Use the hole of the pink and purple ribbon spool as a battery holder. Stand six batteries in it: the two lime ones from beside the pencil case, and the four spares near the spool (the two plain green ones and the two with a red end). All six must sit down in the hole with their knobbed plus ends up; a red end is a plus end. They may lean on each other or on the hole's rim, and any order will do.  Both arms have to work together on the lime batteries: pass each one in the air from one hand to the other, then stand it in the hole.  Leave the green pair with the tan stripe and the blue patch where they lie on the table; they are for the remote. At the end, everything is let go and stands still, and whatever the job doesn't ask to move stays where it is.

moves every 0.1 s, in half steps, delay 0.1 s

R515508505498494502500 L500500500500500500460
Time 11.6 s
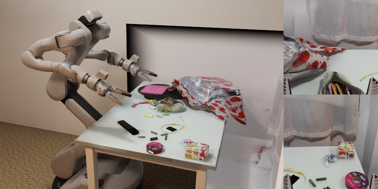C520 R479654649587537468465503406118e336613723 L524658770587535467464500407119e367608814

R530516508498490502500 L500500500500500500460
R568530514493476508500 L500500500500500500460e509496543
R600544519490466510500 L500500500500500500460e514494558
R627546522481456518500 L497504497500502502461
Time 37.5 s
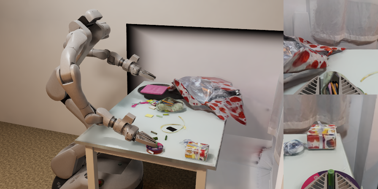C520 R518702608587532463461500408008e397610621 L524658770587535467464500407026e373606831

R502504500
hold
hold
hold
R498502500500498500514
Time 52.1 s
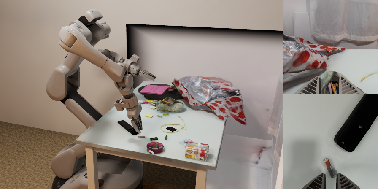C520 R497699644524596515525479595016e410572614 L524658770587535467464500407026e373606831

R496518511459456490500e516506501
R498518511474474491500e502522500
R495516507489488496500
R497506507
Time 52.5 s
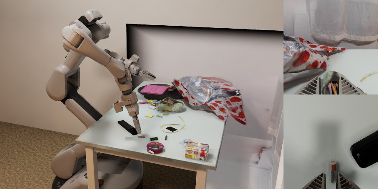C520 R496702645527596500502499600016e413571614 L524658770587535467464500407026e373606831

hold
hold
hold
R502500502
hold
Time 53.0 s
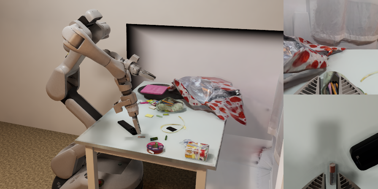C520 R497702645528596500502500600016e413571614 L524658770587535467464500407026e373606831

hold
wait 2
R500512502500500500506
R500524502500498500506
R502530500500498500505
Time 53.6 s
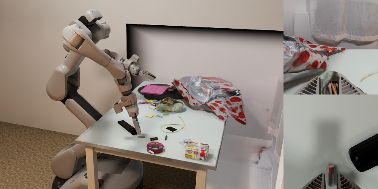C520 R496704646528596500501499600020e414572614 L524658770587535467464500407026e373606831

R502530500
R500524498
R500516498
R502506498
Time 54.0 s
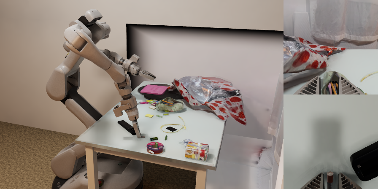C520 R496709646527596501500499600021e416574614 L524658770587535467464500407026e373606831

R503502497e496510499
R503500497e496510499
R495504495
R497502495
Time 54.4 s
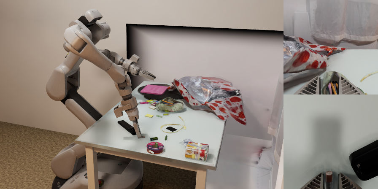C520 R497709646528596501500499600021e416575614 L524658770587535467464500407026e373606831

R499502494
R499502496
hold
hold
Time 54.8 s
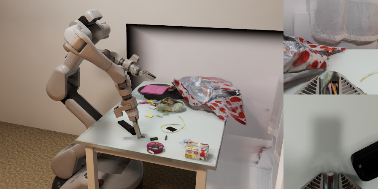C520 R497709646528596501500499600021e416575614 L524658770587535467464500407026e373606831

hold
R500498498
R502494500
R508496498
R514496499
R511500502
R501504506
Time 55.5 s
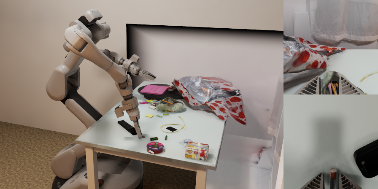C520 R498709645528596500500500600021e417575614 L524658770587535467464500407026e373606831

R501502506
R503500505
R503500505
R503500505
R503500505
R503500505
R503500505
R503500505
R503500505
R503500505
R503500505
R503500505
R503500505
R503500505502500500495
R503500505502500500495
R501498506502500500494
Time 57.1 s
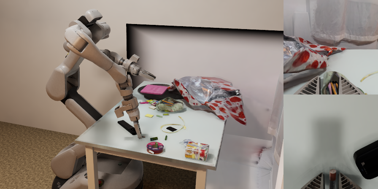C520 R498709645527596500500500600016e417575614 L524658770587535467464500407026e373606831

R501498504502500500494
R503498503502502500494
R502498502500500500495
R502498502500500500495
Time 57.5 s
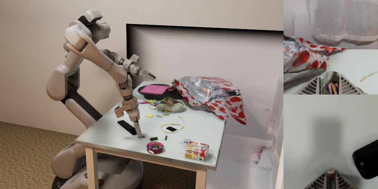C520 R498709645527596500500500600009e417575614 L524658770587535467464500407026e373606831

R502498502500500500495
R502498502500502500495
R502498502500502500495
R500492502500500500507 L505506485500506500500
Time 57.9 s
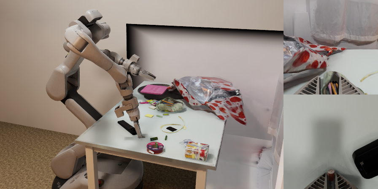C520 R498709645527596500500500600008e417575614 L524658770587535467464500407026e374608832

R500486502 L510512471502512502500
R500468502515512503500 L523526436507528505500
R500452502528526508500 L535534405511540506500
R511454494544550507500 L544534382519548504500
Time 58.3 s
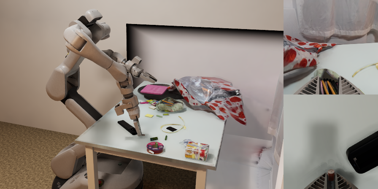C520 R497704647524597508509489599008e414575614 L528664759579541454449503414026e388618837

R519464494556566504500 L547536373527554502500
R520478490562572501500 L549534375539560500500
R520486490563572499500 L552532379548562496500
R514494489565570498500 L556524398555560488500
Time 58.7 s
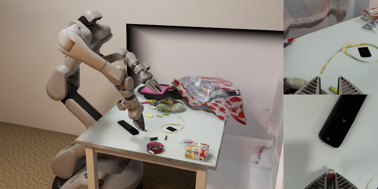C520 R503697647534587536552451570008e405579614 L532675732553557438418516445026e432634843

R512496487567570498500e460532506 L560516416556556484500
R507500486565570496500e463530508 L559506440552550485500
R506500482562570495500 L557498453550544487500e727384435
R506500482564570494500 L556492467548540488500e697370419
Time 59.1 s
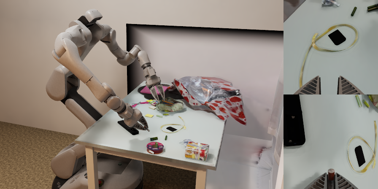C520 R508693644561563548569428507008e397586615 L534683716532577444406531488026e482624837

R498508480565570496500 L553484472548540488500e674356406
R491510479565570496500 L556478484554544482500e655340391
R490510480565570496500 L557470490557546478500e633328374
R490510480563570497500 L553464499563558470500e611310360
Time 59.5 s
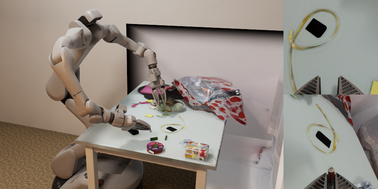C520 R511691637587538533550437441008e391592617 L534688712522591464409532525026e508601819

R490510482563570497500 L550458506570570463500e581300344
R489512478563570499500 L548454514569586461500e549300355
R487516478564570501500 L545452519568596463500e517314370
R491516477557568500500e522526499 L540452514556592474500e494350405
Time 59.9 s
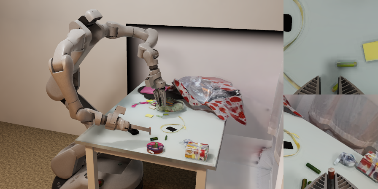C520 R510692628596528497505471404008e391598618 L536688718527596495443521579026e520574797

R495518478553562501500e529528500 L525462503544582485500
R498514492539542500500 L513478503529556492500
R494512501525526501500 L508486507520534496500
R494510501513512501500 L505492505510516498500e489462476
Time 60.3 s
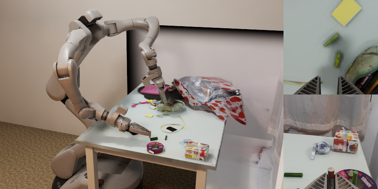C520 R510695624591532473472498404008e394601618 L539684720533594504482502598026e518557786

R499502504 L504494499e490472482
L509490492
L503496495
L502498498
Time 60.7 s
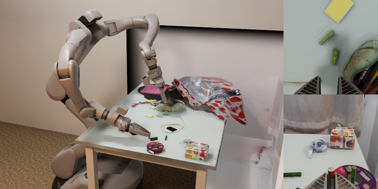C520 R509695624590533472471500404008e394602618 L539684721534594505485500599026e517553784

hold
hold
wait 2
R498502490
R498504480500502500500
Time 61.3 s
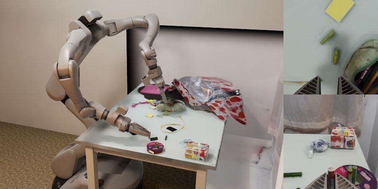C520 R510695624590533473471501404008e394602618 L539684720534594505485501599026e517553784

R499504455498506498500
R502504440498508498500
R513504438500508498500
R524502442500506498500
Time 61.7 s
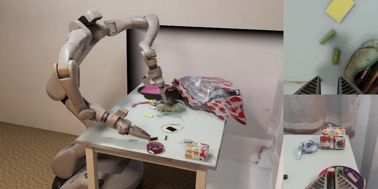C520 R510696614589532468466501406008e395602618 L539684720534594505485500599026e517553784

R527502462
R524504480498502498500
R517510492498498498500
R504522499500492500500
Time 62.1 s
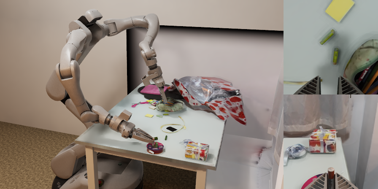C520 R515697608589531467465501406008e397604619 L539684720534594505485500599026e517553784

R500524498500492500500
R500522498498492500500
R500516500498494500500
R501510496
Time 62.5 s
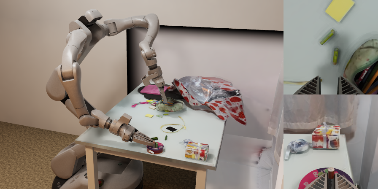C520 R515701608591531471470500405008e398606619 L539684720534594505485500599026e517553784

R502504498
hold
hold
hold
R502500500500498500514
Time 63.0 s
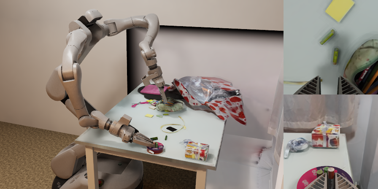C520 R515702608591531471470500405008e399606619 L539684720534594505485500599026e517553784

R502500500500498500506
hold
hold
hold
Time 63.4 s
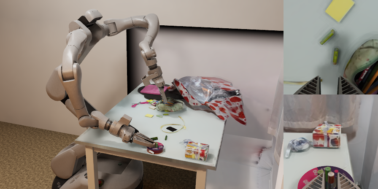C520 R515702608591531472471500404015e398606619 L539684720534594505485500599026e517553784

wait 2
R492496502 L502500498500508498500
R486492503 L503500497501518496500
R476480511492494502500 L503498495504542491500e487462497
R468468513486490501500 L503496493505562487500e484450501
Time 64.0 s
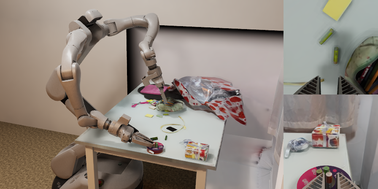C520 R512700609591531473472498404015e396604619 L539685721537593501499499600026e516550784

R480464512455468501500 L505488487504576483500
R494466518427446503500 L504490489506580482500
R506476511415440504500 L503490493509580484500
R517480511416440501500 L501488494509582486500
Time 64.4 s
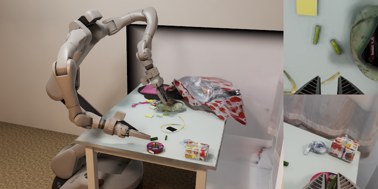C520 R510693615597525494505457410015e393600618 L540685719543589482553492585026e513542787

R524484515416438500500 L501488496511580485500
R528486518415438496500 L502488500513580485500e482466520
R535486519417438493500 L500490502517580486500e483468514
R540488524418436491500 L504494509519576486500
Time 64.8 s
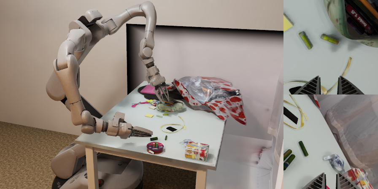C520 R514691622593529524537416460015e398596617 L539684719535587466590479539026e509534788

R546488525420434488500 L506494507523576485500
R547490527421432486500 L502494508526576486500
R549492526423430484500 L504496509530576485500e483478477
R547496527425428483500 L504498511532576485500e484484475
